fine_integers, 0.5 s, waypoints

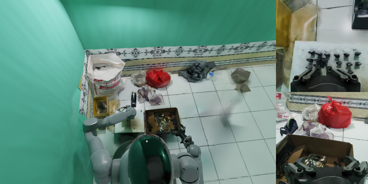R 315 -324 255, 80 24 -55, 29 -96 2, 97. L 461 167 135, 19 29 -94, 10 -96 -27, 12. Camera 46 35 1534, 44 -2 -90, -4 -100 0
31498,-32384,25515,-26271,-4062,-14227,9660,46144,16690,13502,-28386,-984,-2905,1211

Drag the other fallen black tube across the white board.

31498,-32384,25515,-26271,-4062,-14227,9660,46333,16764,13138,-28351,-884,-2951,1077
